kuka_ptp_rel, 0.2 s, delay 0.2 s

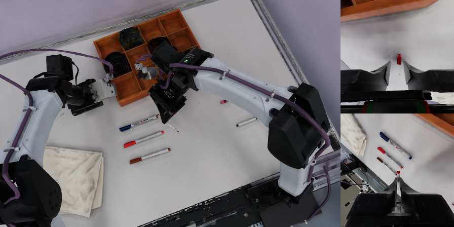R joints 27 121 96 -53 -29 3, 326 -37 85, -8 53 -85, 44 -74 -50, 8. L joints -13 133 107 -51 9 78, 486 203 26, 18 -21 -96, -98 1 -18, 38. Camera 152 4 755, 26 -9 -96, -34 -94 0

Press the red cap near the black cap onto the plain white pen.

R: GRIP(0.0)
L: PTP_REL {A1 0.03, A2 0.06, A3 0.05, A4 -0.02, A5 0.00, A6 0.03}
L: GRIP(39.0)
